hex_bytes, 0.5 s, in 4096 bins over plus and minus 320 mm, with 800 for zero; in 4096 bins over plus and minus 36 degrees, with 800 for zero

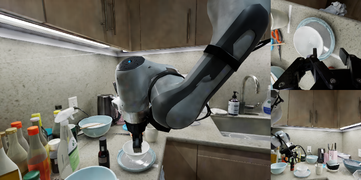R 2 288 475, 4 89 45, -4 45 -89, 53. Camera 585, -1 16 99, 100 4 0

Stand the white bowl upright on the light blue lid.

86081E74B7FA7FB808524
